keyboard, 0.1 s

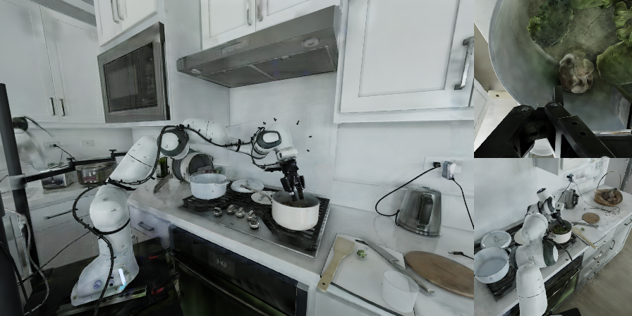R 259 294 713, 18 89 -41, 79 12 60, 47. Camera 459, 0 16 99, 100 1 0

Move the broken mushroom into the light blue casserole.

> d2 f8 s4
